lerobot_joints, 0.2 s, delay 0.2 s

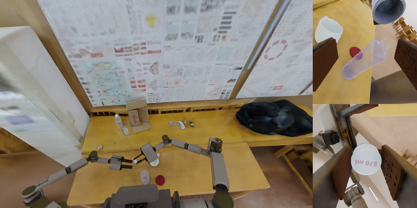R joints -21 70 -78 -29 -51 -133, 376 80 290, -37 89 -26, -63 -44 -64, 32. L joints 28 32 -103 -152 43 59, 363 131 252, -8 -94 -32, -80 -13 59, 69. Camera -53 -69 1404, 69 -4 -72, -7 -100 -1
{"right_j1.pos": -21.3, "right_j2.pos": 70.2, "right_j3.pos": -78.3, "right_j4.pos": -29.1, "right_j5.pos": -50.9, "right_j6.pos": -133.1, "right_grip.pos": 39, "left_j1.pos": 27.6, "left_j2.pos": 32.2, "left_j3.pos": -103.4, "left_j4.pos": -151.6, "left_j5.pos": 43.4, "left_j6.pos": 59.2, "left_grip.pos": 82}

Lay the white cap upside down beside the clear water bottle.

{"right_j1.pos": -28.9, "right_j2.pos": 79.7, "right_j3.pos": -55.5, "right_j4.pos": -6.8, "right_j5.pos": -66.6, "right_j6.pos": -154.3, "right_grip.pos": 0, "left_j1.pos": 20.3, "left_j2.pos": 24.9, "left_j3.pos": -110.6, "left_j4.pos": -150.4, "left_j5.pos": 39.8, "left_j6.pos": 33.1, "left_grip.pos": 71}
